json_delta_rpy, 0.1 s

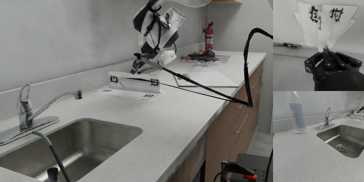R 680 -455 107, 65 -14 -75, 7 99 -13, 8. Camera 119 732 336, 41 -88 -24, -91 -42 -1

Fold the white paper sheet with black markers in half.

{"arm": {"position": {"x": 0.8, "y": 12.3, "z": -8.2}, "rotation": {"roll": -0.9, "pitch": 0.0, "yaw": 0.0}, "grip": 0.00}}
